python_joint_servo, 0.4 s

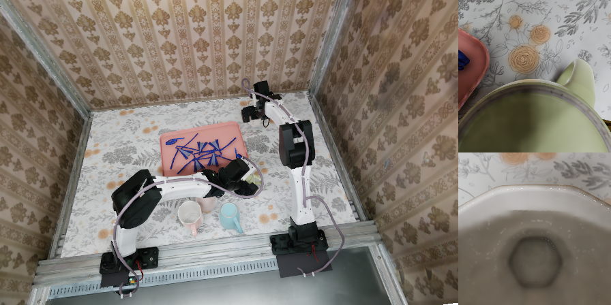R joints 5 131 109 -37 0 0, 563 -234 67, 50 5 -86, 12 -99 1, 92. L joints -67 114 74 -9 -8 -10, 245 -139 57, 40 -51 -76, -78 -63 1, 79. Camera -192 -49 961, 54 -4 -84, -10 -100 -2
right.servo_j([0.088, 2.292, 1.904, -0.638, 0.006, 0.006])
right.gripper.move(0.092)
left.servo_j([-1.166, 1.998, 1.284, -0.160, -0.141, -0.167])
left.gripper.move(0.079)

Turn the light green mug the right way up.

right.servo_j([0.090, 2.203, 1.874, -0.670, 0.003, 0.003])
right.gripper.move(0.093)
left.gripper.move(0.037)
